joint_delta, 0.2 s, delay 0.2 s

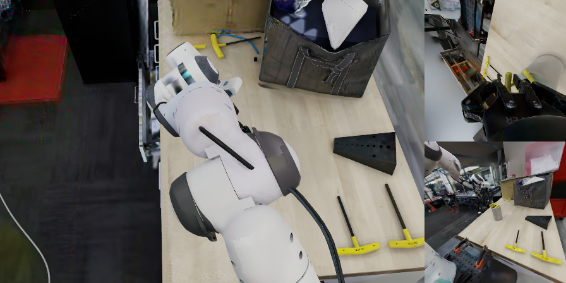R joints 33 44 -25 -83 -11 85 70, 543 22 208, -51 -54 -67, 66 26 -71, 36. Camera -76 181 1197, 56 -4 -83, -9 -100 -1

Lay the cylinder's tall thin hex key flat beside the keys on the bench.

R507488495467491535513499
